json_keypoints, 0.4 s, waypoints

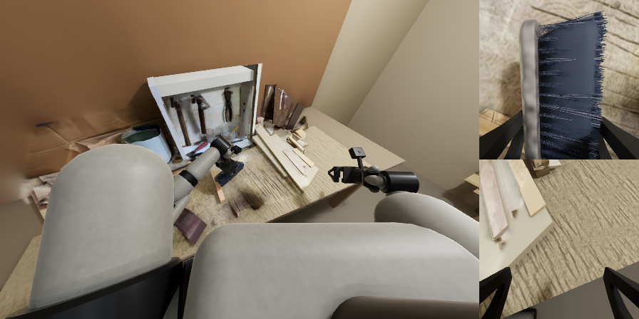R 448 -395 155, 70 1 -71, 0 -100 -1, 89. L 522 120 84, 20 -19 -96, -66 -76 2, 58. Base. Camera 63 63 646, 70 0 -72, 0 -100 -1
{"right": {"points": [363.4, -396.3, 240.5, 447.3, -341.0, 155.2, 447.8, -449.9, 154.7]}, "left": {"points": [498.0, 143.2, 199.6, 496.2, 90.8, 85.0, 547.1, 149.4, 83.6]}, "base": [0.0, 0.0, 0.000]}

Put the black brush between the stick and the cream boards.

{"right": {"points": [363.5, -396.3, 240.6, 447.3, -340.4, 155.4, 447.9, -450.4, 154.7]}, "left": {"points": [505.7, 34.3, 194.1, 509.0, -13.4, 79.2, 552.2, 37.1, 78.7]}, "base": [0.0, 0.0, -0.001]}
